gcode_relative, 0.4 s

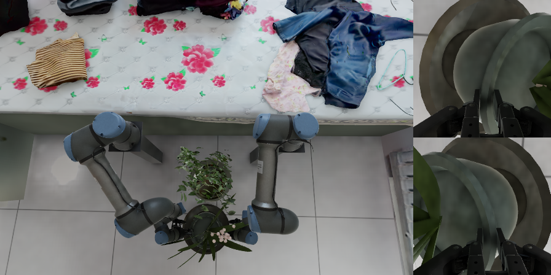R -545 -112 -557, 1 53 -85, 1 -85 -53, 20. L -544 108 -557, 1 -54 -84, -1 -84 54, 20. Camera -276 8 1126, 24 -1 -97, 0 -100 1

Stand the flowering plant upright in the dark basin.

T1 G91 G1 X-0.2 Y-0.9 Z-4.8 A0.0 B0.0 C0.0 S0.0
T2 G91 G1 X-0.7 Y-0.7 Z-5.1 A0.0 B0.0 C0.0 S0.3
